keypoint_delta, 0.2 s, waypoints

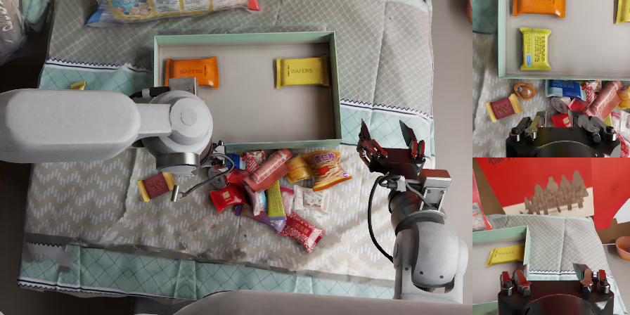R 262 1064 297, -7 56 83, 99 12 0, 69. L -52 1081 221, 10 99 2, 99 -10 7, 34. Camera 1176, 0 98 21, 100 0 0

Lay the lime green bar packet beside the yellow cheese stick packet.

R500500500505500500496499500 L531500482508498500499501499
